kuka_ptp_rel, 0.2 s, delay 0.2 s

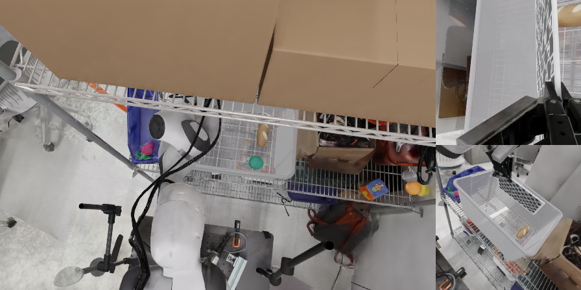R joints 8 20 0 -106 -54 143 -41, 733 30 338, 49 -42 -76, -86 -11 -50, 4. Camera 324 -40 1328, 28 5 -96, 17 -99 0

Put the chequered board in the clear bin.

PTP_REL {A1 0.73, A2 2.65, A3 -0.16, A4 1.77, A5 -0.59, A6 0.43, A7 2.00}
GRIP(0.3)
